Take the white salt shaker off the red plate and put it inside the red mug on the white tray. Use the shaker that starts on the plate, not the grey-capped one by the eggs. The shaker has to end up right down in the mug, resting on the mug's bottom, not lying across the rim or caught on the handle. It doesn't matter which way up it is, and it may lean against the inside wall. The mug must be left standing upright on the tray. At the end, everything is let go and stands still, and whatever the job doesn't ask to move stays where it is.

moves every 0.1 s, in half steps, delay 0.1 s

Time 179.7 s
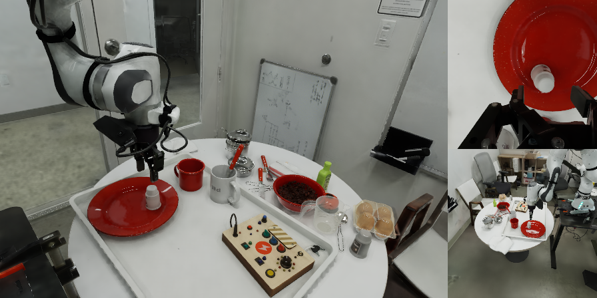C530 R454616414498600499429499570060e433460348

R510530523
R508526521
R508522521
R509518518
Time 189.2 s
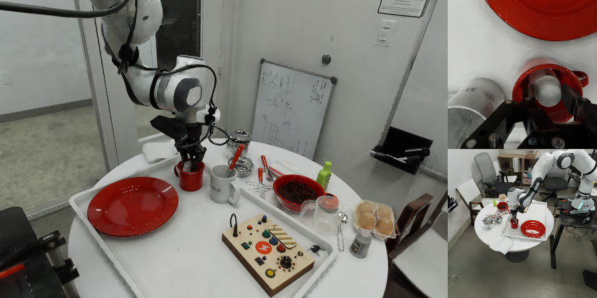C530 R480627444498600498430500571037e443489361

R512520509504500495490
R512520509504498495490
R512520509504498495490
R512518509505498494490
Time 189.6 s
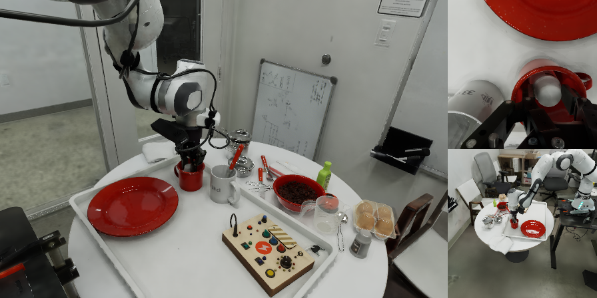C530 R480630444497600498430500571037e443491362

R512516509505500494490
R510510507504500495490
R510506507504500495490
R510502507504500495490
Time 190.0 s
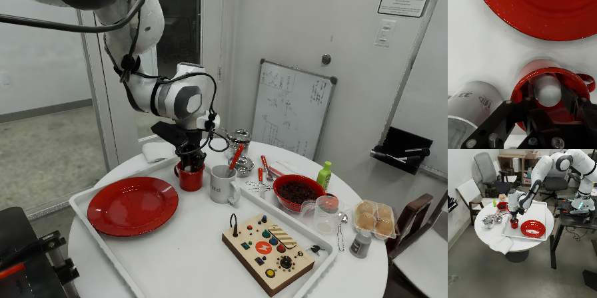C530 R480631445498600498430500571037e444492362

R510502507504500495490
R510502507504500495490
R508504504
R504504502
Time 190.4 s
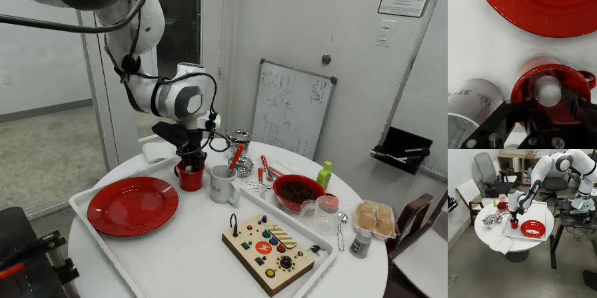C530 R481631445499600500430499572037e444493362

hold
hold
hold
hold
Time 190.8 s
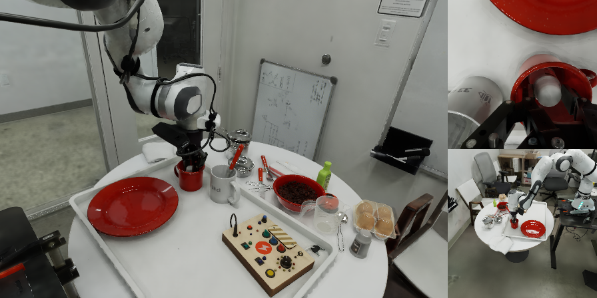C530 R481631446500600500430500571037e443493362

hold
hold
R500500497500500500514
R500498497500500500505
R500486497500500500505
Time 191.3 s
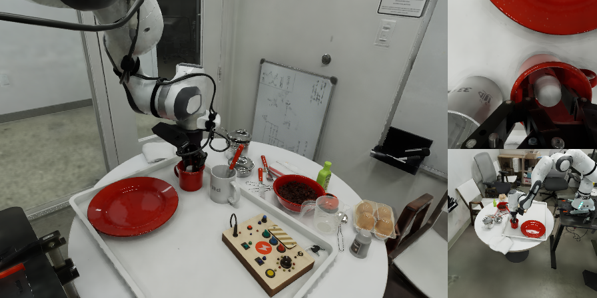C530 R481632446500600500430500571042e443493362

R499472498
R499442498
R498412497
R498386494498500501540
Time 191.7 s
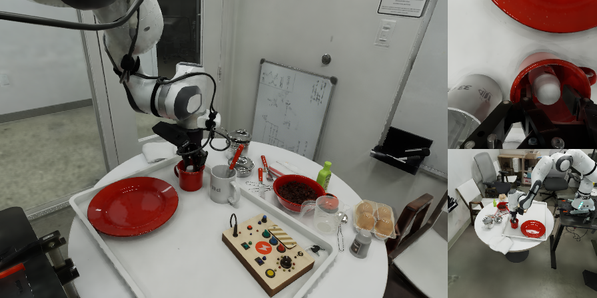C530 R482629447501600502430499571041e443490362

R491372484497500502540
R486380475492500503540
R483392470494500505532
R480426470494500505524
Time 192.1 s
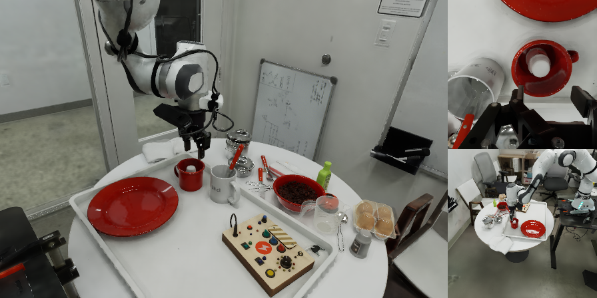C530 R484614449502600502430500571069e441483359

R480454470494500505515
R480474470494500505507
R481482474494500505500
R483482478495500504500
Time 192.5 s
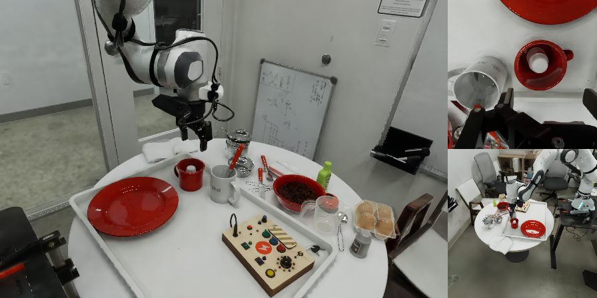C530 R483610448502600502429500571085e440479358

R484480479496500505500
R485480484
R489482488
R492488493
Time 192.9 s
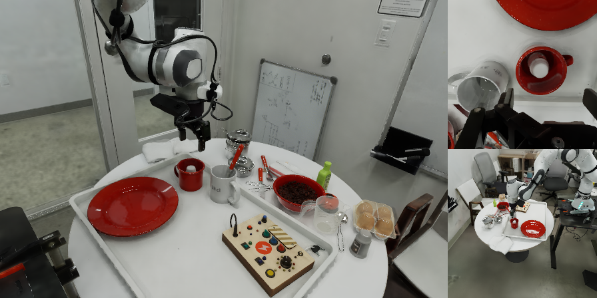C530 R482609446501600500430501571085e440477357

R498496497
hold
R503506500
R502506503
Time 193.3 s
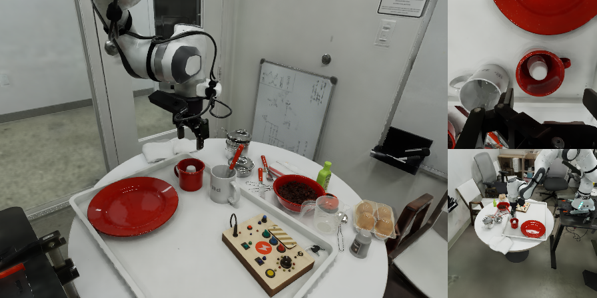C530 R481607445500600500430500571085e440476356

R504504505
R502504506
R502504506
R502504506
R504504505
R504504505
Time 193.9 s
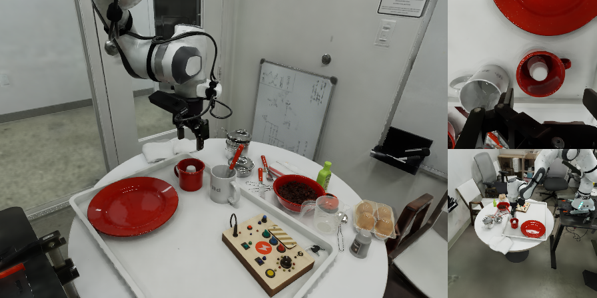C530 R481607445499600500430500571085e440476356

R504504505
R504504505
R504504505
R504504505
R503504508
R503502508
R502502506
R502500503
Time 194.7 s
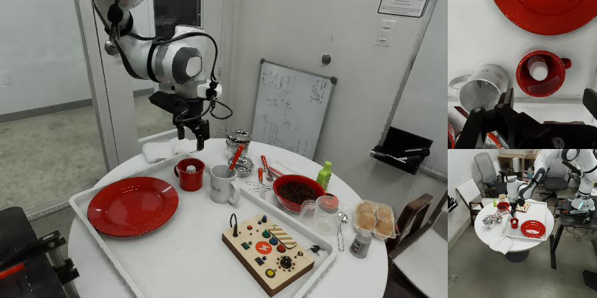C530 R481608445499600500429500571085e440476356

hold
hold
hold
hold
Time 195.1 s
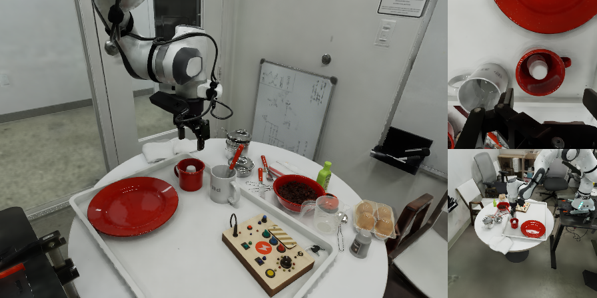C530 R481608446500600500430500571085e440476356

hold
hold
hold
hold
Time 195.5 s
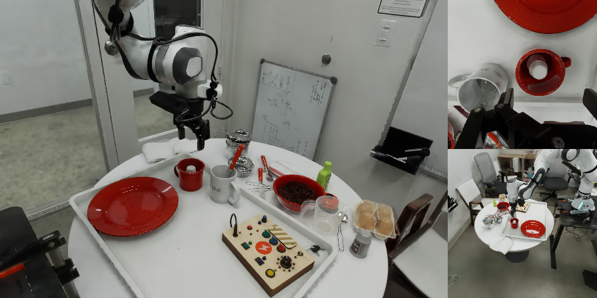C530 R481608446500600500430500571085e440476356

hold
hold
hold
hold
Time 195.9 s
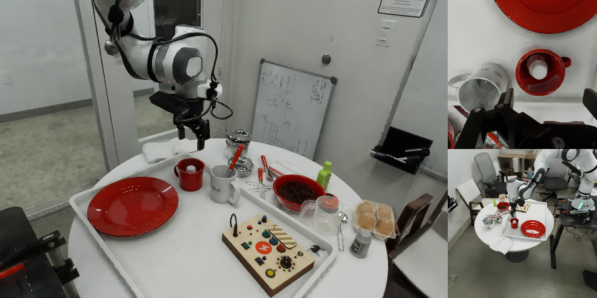C530 R481608446500600500429500571085e440476356

done
